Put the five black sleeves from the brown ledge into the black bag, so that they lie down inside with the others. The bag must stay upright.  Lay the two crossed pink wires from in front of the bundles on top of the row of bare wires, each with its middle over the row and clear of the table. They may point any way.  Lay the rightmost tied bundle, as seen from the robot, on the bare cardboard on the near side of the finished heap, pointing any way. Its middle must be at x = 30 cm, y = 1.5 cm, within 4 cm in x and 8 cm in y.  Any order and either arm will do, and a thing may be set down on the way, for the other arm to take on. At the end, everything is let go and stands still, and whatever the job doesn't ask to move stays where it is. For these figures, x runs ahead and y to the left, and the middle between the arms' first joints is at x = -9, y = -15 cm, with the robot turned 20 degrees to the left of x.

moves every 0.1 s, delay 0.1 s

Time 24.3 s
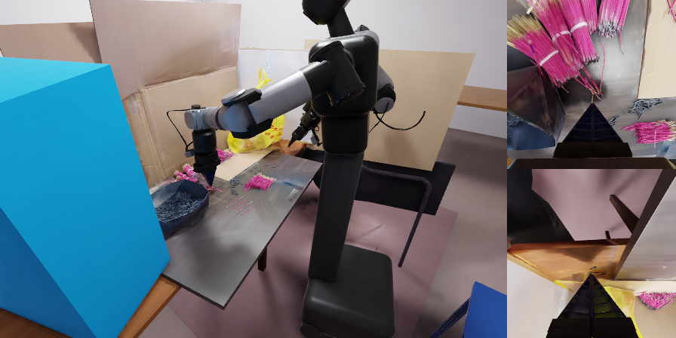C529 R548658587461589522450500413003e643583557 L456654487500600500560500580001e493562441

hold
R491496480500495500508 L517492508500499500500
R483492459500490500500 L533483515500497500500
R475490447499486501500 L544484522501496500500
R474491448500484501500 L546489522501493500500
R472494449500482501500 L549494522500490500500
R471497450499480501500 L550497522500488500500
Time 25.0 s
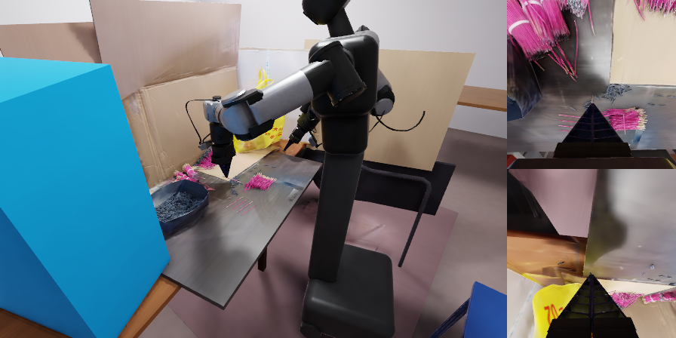C529 R539655567457589514470501405003e639587555 L474648495499600500549500587000e493563438

R471499454500479501500 L553500524501489499500e509520509
R472501456500479501500 L551500523500489499500e510521512
R474507460500483501500 L543506521501493499500
R476513466500489501500 L534512517501498500500
R486514480500494500500 L519514508
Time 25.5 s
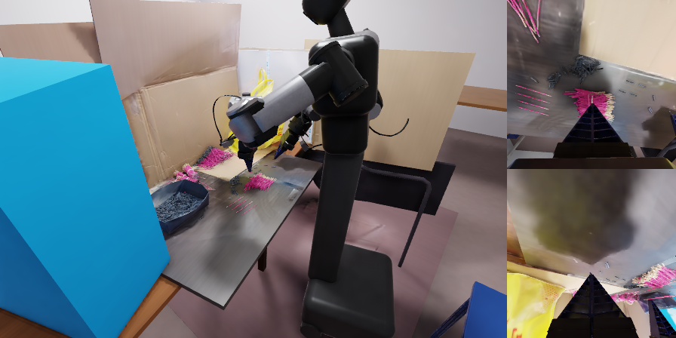C529 R525656545453588500502501400003e628594559 L497649505500600500531500595001e497570442

R495513493 L507512503
R500509498 L500510500
R500506498e497500509 L502507501
R499503498499500500514e497500509 L501504501500501500513
R499501499500499500508 L500502501500501500513
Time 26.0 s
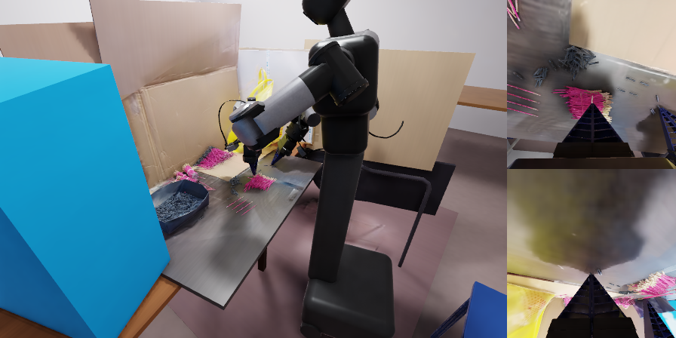C529 R523661542453588498505500400006e624595560 L501653507500600500531500595003e499573444

L500501501500500500508
hold
hold
hold
hold
